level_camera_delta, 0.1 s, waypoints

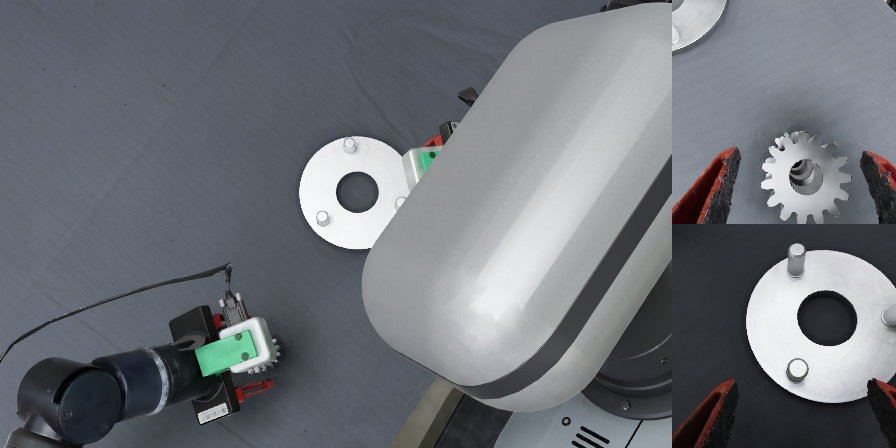R 96 896 218, -65 75 -12, -19 0 98, 63. L -90 886 41, 58 79 20, 33 -1 -94, 63. Camera 958, 0 98 20, 100 0 0

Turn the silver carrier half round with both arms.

R500500501500500500501 L497472508501500501501
